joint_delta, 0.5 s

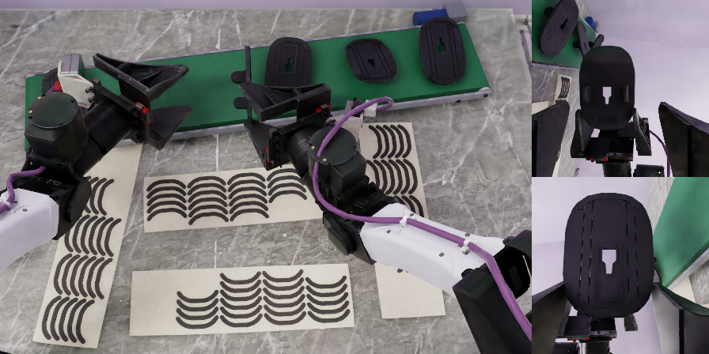R joints 37 101 49 41 10 93, 405 8 185, 88 44 -17, -16 -6 -98, 79. L joints -12 90 42 38 22 -88, 416 119 203, 82 -55 -16, 15 -6 99, 85. Camera 2 -5 863, 39 -1 -92, 3 -100 2

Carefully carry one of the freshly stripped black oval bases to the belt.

R478505578385447370486 L549346497192479686501
